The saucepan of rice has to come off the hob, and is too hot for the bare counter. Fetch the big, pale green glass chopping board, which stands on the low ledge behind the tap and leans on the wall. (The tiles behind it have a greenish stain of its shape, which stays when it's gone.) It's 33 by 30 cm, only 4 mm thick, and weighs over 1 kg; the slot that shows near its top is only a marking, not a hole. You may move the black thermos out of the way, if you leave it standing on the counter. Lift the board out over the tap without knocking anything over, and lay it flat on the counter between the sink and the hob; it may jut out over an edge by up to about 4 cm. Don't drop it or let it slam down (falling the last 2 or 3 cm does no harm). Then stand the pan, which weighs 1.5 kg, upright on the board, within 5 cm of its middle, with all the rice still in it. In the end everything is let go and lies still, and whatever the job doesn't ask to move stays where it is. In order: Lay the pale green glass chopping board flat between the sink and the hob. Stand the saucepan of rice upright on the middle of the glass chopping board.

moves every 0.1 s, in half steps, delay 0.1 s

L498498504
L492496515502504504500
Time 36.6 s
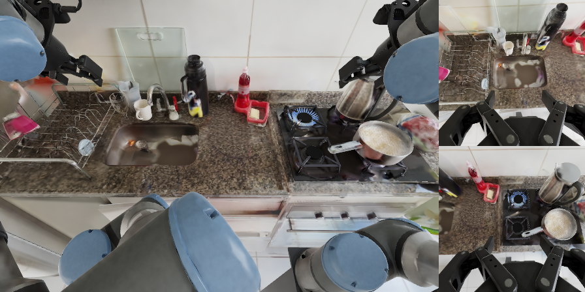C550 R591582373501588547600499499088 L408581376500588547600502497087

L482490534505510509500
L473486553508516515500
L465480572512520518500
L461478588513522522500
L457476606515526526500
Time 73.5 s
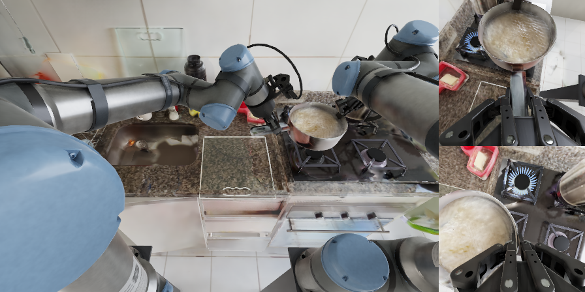C550 R606627393494597522597501525007 L547628377550585512525499403032

R476514501 L478510499
R476514499 L478512497
R470516500 L472514499
R470516498 L474514497
R470516500 L472514499
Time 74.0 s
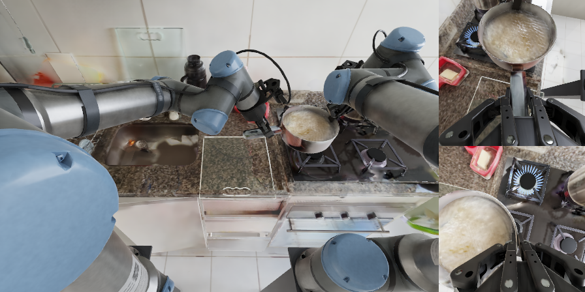C550 R600631393494597522597501525007 L541631377550585512525499403032

R470516498 L474514497
R470516500 L472514499
R478514499 L480510498
R476514501 L478510499498502498490
R476514499 L478512497
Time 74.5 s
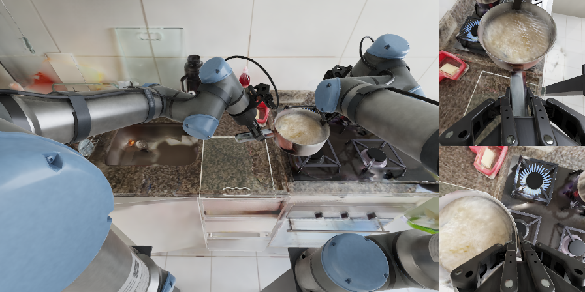C550 R595634392494597522597501525007 L536634377551585512525499403032

R470516500 L472516497
R472516501498500500493 L474516495
R472516501 L474516497
R472518501 L474516497
R472520499 L474516497
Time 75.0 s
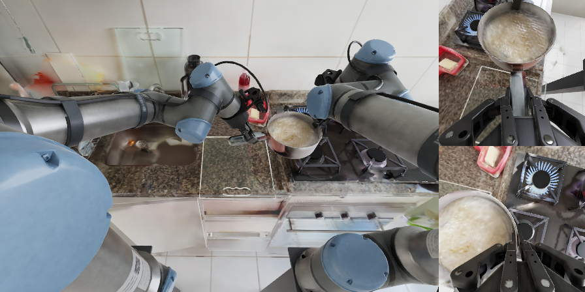C550 R588638392494598521597501525007 L529639376551585511525498403032

R476514501 L480510500
R478516499 L480512498
R476516501 L478512499
R472520499 L474516497
R472520501 L474516499
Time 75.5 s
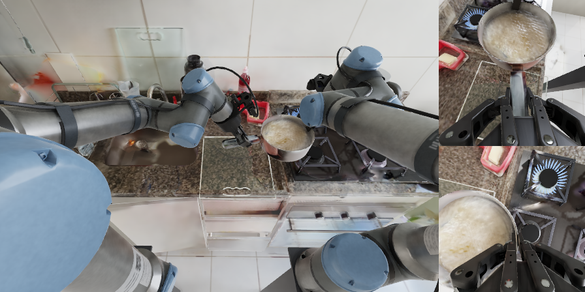C550 R583641392494598521597501525007 L523642376551585511525498403032

R472520499 L474516497
R470520500 L474516499
R472520501 L474516497
R478516501 L480514498
R478516499 L480512498
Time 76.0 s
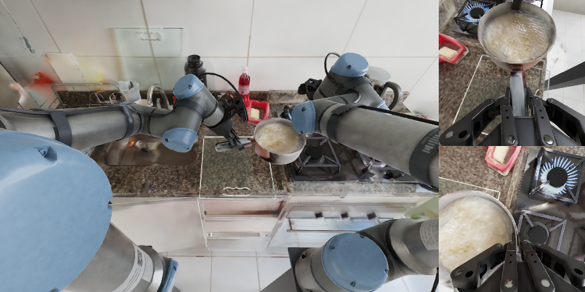C550 R577645391494598521597501525007 L518646376551585511525498403032

R476516499 L478514499
R472520499 L474518497
R472520501 L474518497
R472520501 L474516497
R472520501 L474516499
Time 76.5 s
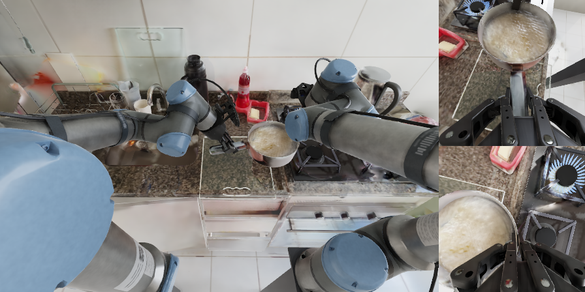C550 R572649391494598521597501525007 L512650375551585511525498403032

R472520499 L474518497
R478516499 L480514498
R478518499 L480514498
R478518501 L480514500
R472522501 L476518499
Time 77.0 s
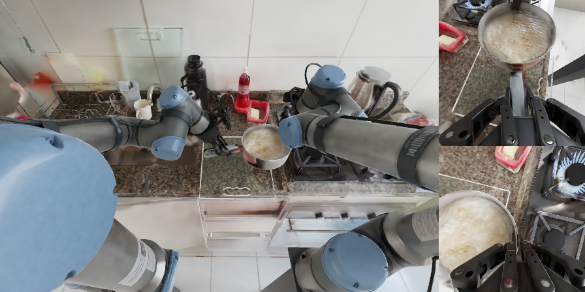C550 R566653391494598521597501525007 L506654375551585511525498403032

R472520501 L476518499
R472520499 L474518497
R472520499 L474518497
R472522499 L474518497
R478518501 L482514498
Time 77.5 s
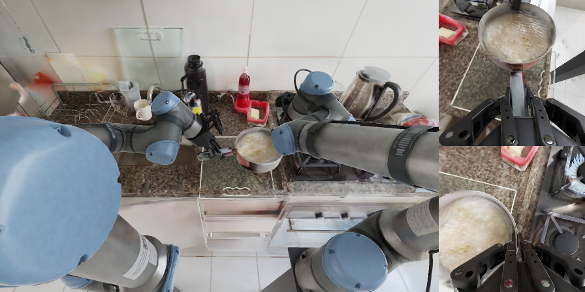C550 R560658390494598521597501525007 L500658375551585511525498403032

R478518499 L482514498
R478518499 L480516500
R472522499 L476520497
R472522501 L476520499
R472522501 L476520497
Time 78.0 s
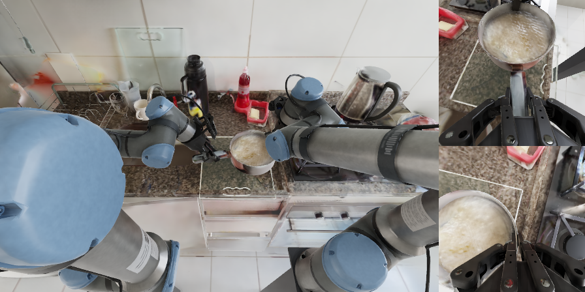C550 R555662390494598521597501525007 L496662374551585511525498403032

R474520499 L476520497
R474520499 L476520497
R478516499 L482516498
R478518501 L482518498
R478520499 L482520498
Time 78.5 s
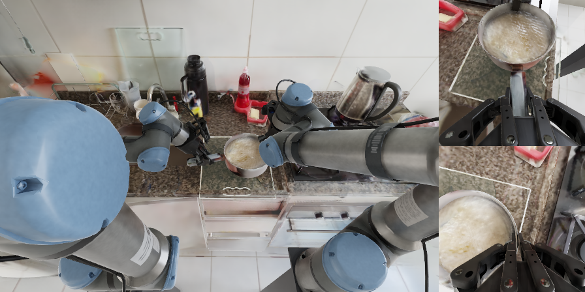C550 R549666390494598521597500525007 L490666374551585511525498403032

R482518500 L486516498
R490512501 L494510499
R498506502 L500506500
R498506500498500500523 L502504498498500500524
R498502500498500500523 L502502498498500500524
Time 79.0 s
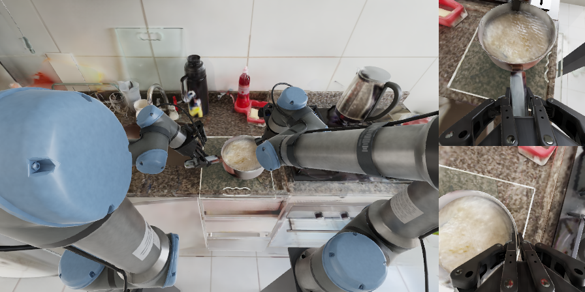C550 R547669390494598521597500525007 L488669374551585511525498403032

R498502500500500500523 L502500498498500500524
R500502500500500500511 L500502500500500500516
hold
hold
hold
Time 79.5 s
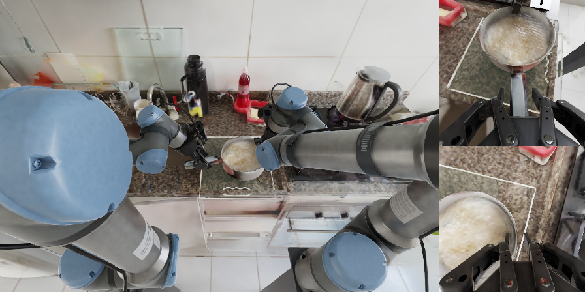C550 R547669390494598521597501525030 L488669374551585511525497403056

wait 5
R500478500 L488480497
R500456500 L476462495
R500416502 L459428493
R500396502 L449412492
R500386502 L443402491
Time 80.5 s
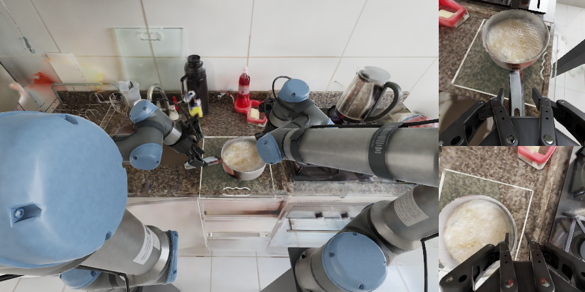C550 R547660390494598520597501525030 L484661372551585510525496403056

R500394500 L445408491
R500436500 L466442496
R500470500 L486472500
hold
hold
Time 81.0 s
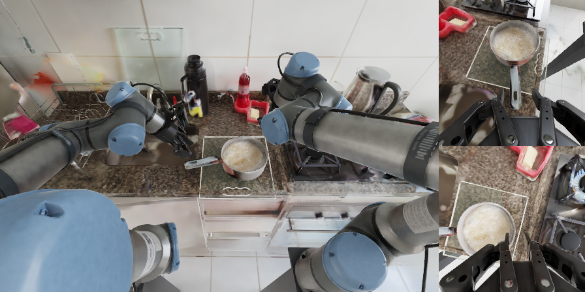C550 R547644390494598521597501525030 L475648371551585510525497403056

hold
hold
hold
hold
hold
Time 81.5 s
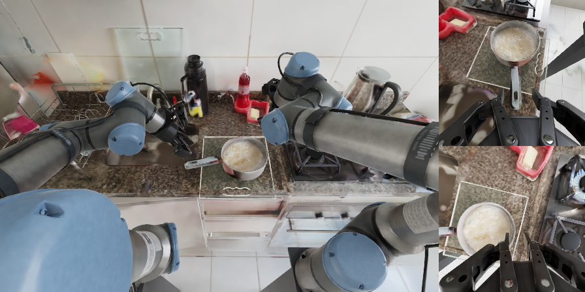C550 R547644390494598521597501525030 L475648371551585510525497403056

hold
hold
hold
hold
hold
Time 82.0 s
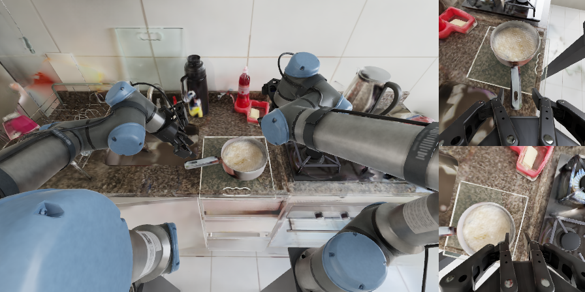C550 R547644390494598521597501525030 L475648371551585511525497403056

done
